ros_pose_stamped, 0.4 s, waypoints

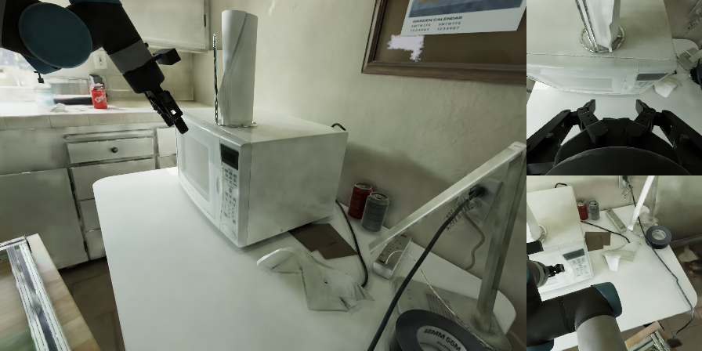R 474 138 327, 50 0 -87, 0 -100 0, 80. Camera 251 -500 471, 58 72 -38, 80 -60 7
pose: {position: {x: 0.4741, y: 0.1381, z: 0.3266}, orientation: {x: 0.967, y: 0.002, z: 0.256, w: 0.002}}
gripper: {position: 0.0798}

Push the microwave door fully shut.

pose: {position: {x: 0.4698, y: 0.1408, z: 0.3271}, orientation: {x: 0.967, y: 0.001, z: 0.254, w: -0.002}}
gripper: {position: 0.0846}
